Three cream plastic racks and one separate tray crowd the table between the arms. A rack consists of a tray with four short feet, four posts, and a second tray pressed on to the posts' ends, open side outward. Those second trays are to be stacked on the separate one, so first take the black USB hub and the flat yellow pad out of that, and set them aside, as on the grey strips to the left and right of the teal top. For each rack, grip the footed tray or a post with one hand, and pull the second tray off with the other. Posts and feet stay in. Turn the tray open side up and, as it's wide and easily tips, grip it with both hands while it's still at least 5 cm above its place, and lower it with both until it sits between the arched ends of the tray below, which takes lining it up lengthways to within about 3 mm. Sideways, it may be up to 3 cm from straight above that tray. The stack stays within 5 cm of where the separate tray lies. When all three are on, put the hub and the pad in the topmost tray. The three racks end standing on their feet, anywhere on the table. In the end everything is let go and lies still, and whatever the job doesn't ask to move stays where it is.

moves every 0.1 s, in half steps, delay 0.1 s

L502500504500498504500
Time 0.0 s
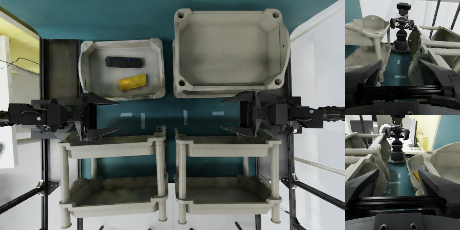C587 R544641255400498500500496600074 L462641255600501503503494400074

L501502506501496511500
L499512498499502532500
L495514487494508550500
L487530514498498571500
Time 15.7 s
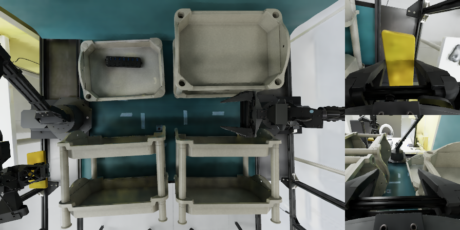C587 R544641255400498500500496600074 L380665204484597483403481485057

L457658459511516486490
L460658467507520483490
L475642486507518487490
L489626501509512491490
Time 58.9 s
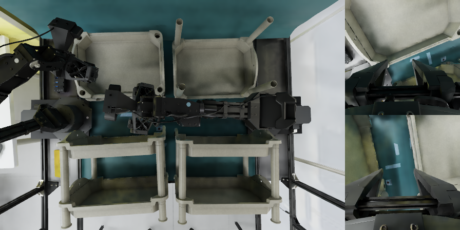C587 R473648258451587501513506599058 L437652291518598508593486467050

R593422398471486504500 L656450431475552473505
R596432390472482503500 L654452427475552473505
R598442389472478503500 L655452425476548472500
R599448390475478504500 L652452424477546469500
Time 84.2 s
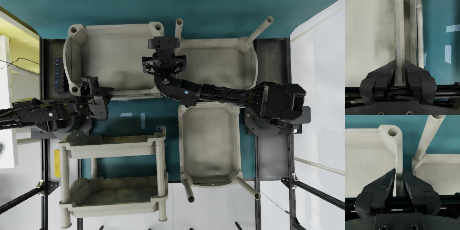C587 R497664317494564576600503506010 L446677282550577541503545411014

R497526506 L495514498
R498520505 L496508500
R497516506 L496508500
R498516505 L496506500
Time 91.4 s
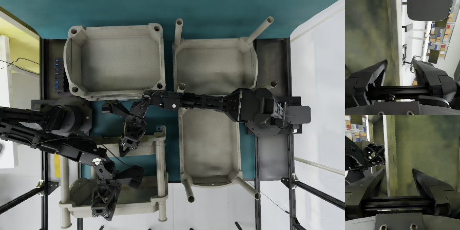C587 R463653223455538419500591542049 L455648174505542409501409458049

R509484495 L504510498
R509484495 L502508499
R509484495 L502506499
R509484495 L502506499
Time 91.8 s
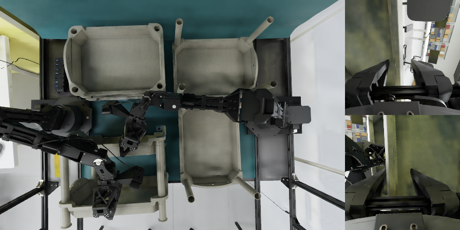C587 R463653223455537419500591542044 L455649174505542409502409458044

R507486496501500502460 L502504499500500500460
R505492497500500500460 L502502499500500500460
R503496496500500500471 L502502499500500500471
R501500497500500500491 L500498500500500500487
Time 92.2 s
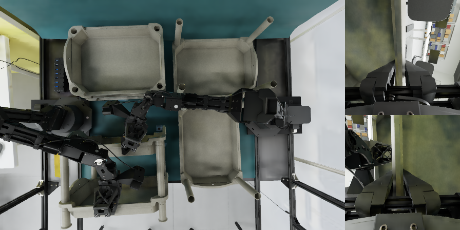C587 R464650222454537419499591542010 L455650173505543410502410457014

R501502497500500500492 L500498500500500500487
R500502500502500499492 L500500500500500500487
hold
hold
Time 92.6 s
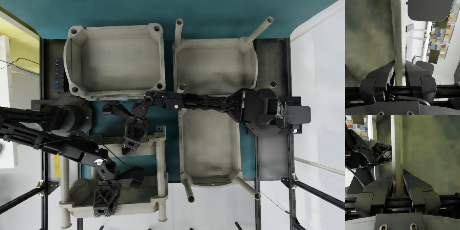C587 R464650222454537419499591542010 L455650173505543410502410457014

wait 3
R500492500 L503484501502500499490
R502480499503502501492 L503470501505500502490
R502474504 L502452499506502499490
R503474505502504499492 L500440496504502498490
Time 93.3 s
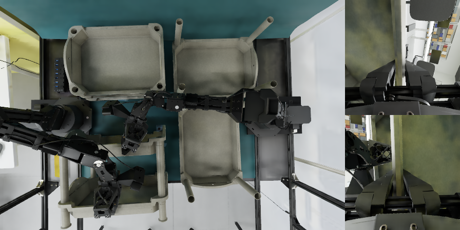C587 R464649222454538420498590544010 L455649174503545411504411455014

R500480518499506498492 L503444489
R495486534496510497492 L502446483497502495490
R492492545494512497492 L501454475495502494490
R488498560491516496492 L498462470495504494490
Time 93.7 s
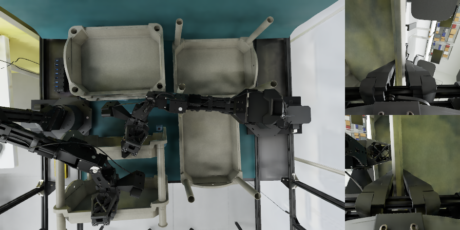C587 R466644221453538420498590544009 L456643172502547412504412453014

R488508567494516497492 L496470471495504494490
R486512577495516496492 L492472472494504497490
R489514575504510500492 L488474477492508497490
R495518568511504503492 L486474482493510499490
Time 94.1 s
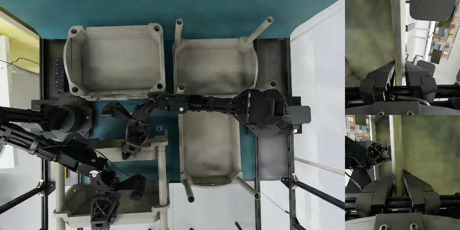C587 R466643220453536419500591540010 L456642170502547412503412453014

R500520556517498507492 L489468488490510498490
R503522550521496510492 L487462489488510499490
R501518540517498507491 L493466495490506498490
R499514528515500508491 L501466502490502498490
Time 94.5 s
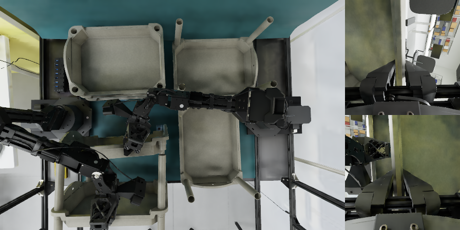C587 R468644223455539419496589545010 L454642169496546412502412453014

R498512519514500506491 L505464506488500495490
R499514512513498504491 L509466509490498494490
R494514510510504502491 L512466510490494494490
R487512509507508501491 L514466511491490491490
